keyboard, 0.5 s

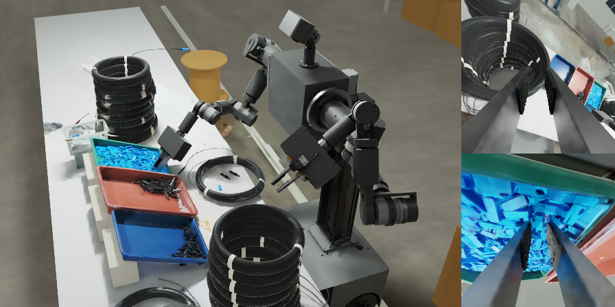R -299 1220 1688, -57 73 -37, 52 -3 -85, 18. L 132 855 1094, -73 64 -23, -59 -43 68, 18. Camera 1274, 0 56 83, 100 0 0

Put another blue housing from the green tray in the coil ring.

R> f5 L> x1
